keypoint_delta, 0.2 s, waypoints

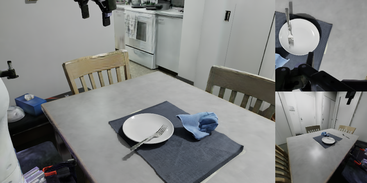R -120 102 651, 0 98 18, -75 -12 65, 88. Camera 528, 0 45 89, 100 0 0

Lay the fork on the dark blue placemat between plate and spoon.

R545570480499498490497504490
